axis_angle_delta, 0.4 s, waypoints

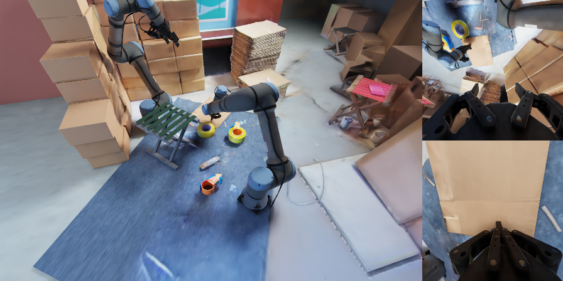R 367 164 29, -4 26 -97, 17 -95 -26, 0. L 267 414 577, 49 0 -87, -4 100 -2, 88. Camera -573 -646 1034, 53 46 -71, 66 -75 0

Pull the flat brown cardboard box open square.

right position: 0.1 -0.1 -0.4; rotation: -0.94 0.33 0.00 0.1
